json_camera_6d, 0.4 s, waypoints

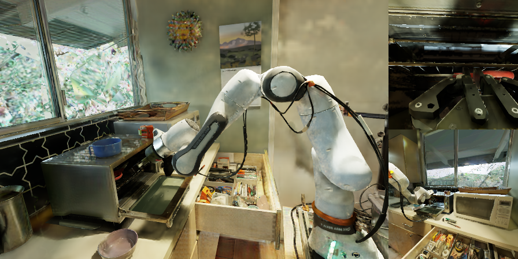R -264 175 875, -76 57 32, -22 24 -94, 14. Camera 508, -5 -97 -22
{"arm": {"position": [-0.264, 0.175, 0.875], "rotation": [0.612, 0.788, 0.056, -0.223, 0.241, -0.945], "gripper": 0.014}}

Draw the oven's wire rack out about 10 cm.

{"arm": {"position": [-0.275, 0.183, 0.880], "rotation": [0.600, 0.799, 0.044, -0.234, 0.228, -0.945], "gripper": 0.014}}
